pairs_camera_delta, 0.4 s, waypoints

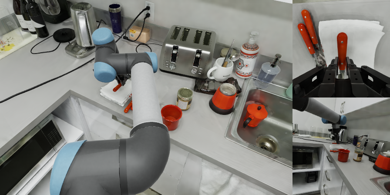R -122 -77 979, 13 50 86, -84 -40 36, 14. Camera 754, 1 -68 -73

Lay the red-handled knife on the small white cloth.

position x=-53 y=+8 z=+34 rotation rx=+0.0 ry=-0.3 rz=-0.3 grip=-14
